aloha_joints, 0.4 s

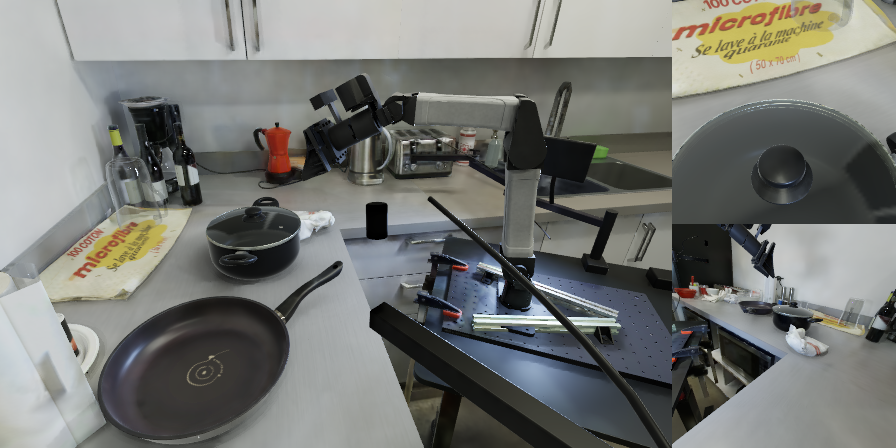R joints 5 99 99 -29 0 0, 496 45 274, 88 7 -48, 8 -100 0, 65. Camera 147 779 543, 33 -83 -45, -93 -36 0
[0.092, 1.722, 1.732, -0.506, 0.008, 0.005, 0.88]

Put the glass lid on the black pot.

[0.098, 1.666, 1.704, -0.551, 0.016, 0.003, 0.88]
